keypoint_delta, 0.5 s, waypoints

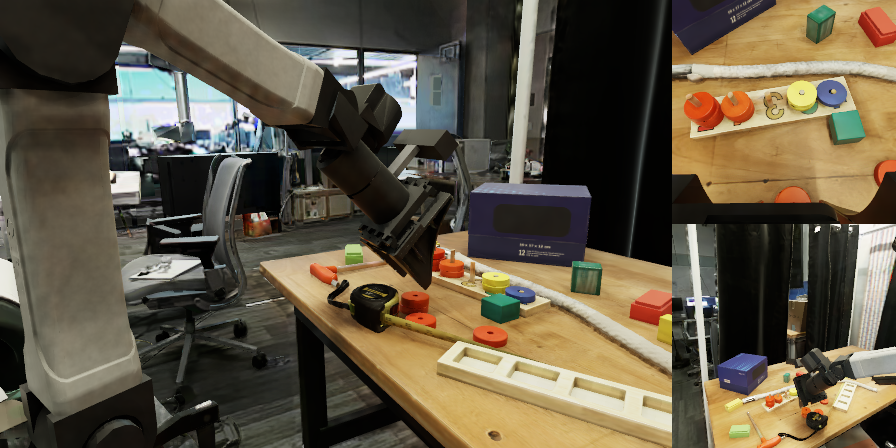R 94 184 549, 65 70 30, 40 2 -92, 49. Camera 234, 0 20 98, 100 2 0

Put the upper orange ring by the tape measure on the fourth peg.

R503521503492511496495507487
